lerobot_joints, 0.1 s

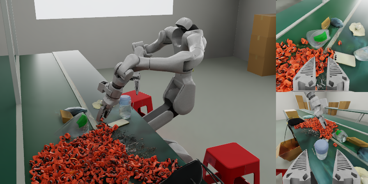R joints -77 -59 -16 -152 83 -60 -23, 401 18 159, 49 62 -61, 79 -62 0, 119. L joints 12 60 72 -86 -36 51 -53, 629 252 116, 27 -38 -89, -81 -58 0, 52. Camera 958 1749 825, -32 -88 -34, -94 34 0
{"right_j1.pos": -77.4, "right_j2.pos": -58.6, "right_j3.pos": -16.5, "right_j4.pos": -152.2, "right_j5.pos": 82.5, "right_j6.pos": -59.8, "right_j7.pos": -22.6, "right_grip.pos": 99, "left_j1.pos": 12.3, "left_j2.pos": 60.1, "left_j3.pos": 72.0, "left_j4.pos": -86.2, "left_j5.pos": -36.1, "left_j6.pos": 51.0, "left_j7.pos": -52.8, "left_grip.pos": 43}

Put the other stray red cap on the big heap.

{"right_j1.pos": -77.4, "right_j2.pos": -58.6, "right_j3.pos": -16.5, "right_j4.pos": -152.2, "right_j5.pos": 82.5, "right_j6.pos": -59.8, "right_j7.pos": -22.6, "right_grip.pos": 100, "left_j1.pos": 17.0, "left_j2.pos": 57.2, "left_j3.pos": 63.6, "left_j4.pos": -97.2, "left_j5.pos": -48.0, "left_j6.pos": 68.7, "left_j7.pos": -35.0, "left_grip.pos": 44}
